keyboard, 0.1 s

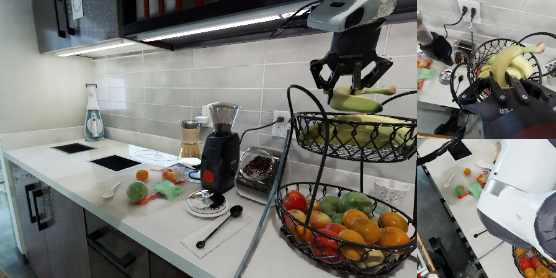R 296 2 468, 25 83 50, 92 -4 -40, 35. Camera 381, 1 22 98, 100 -3 0

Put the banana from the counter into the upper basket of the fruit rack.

> f3 w1 x1
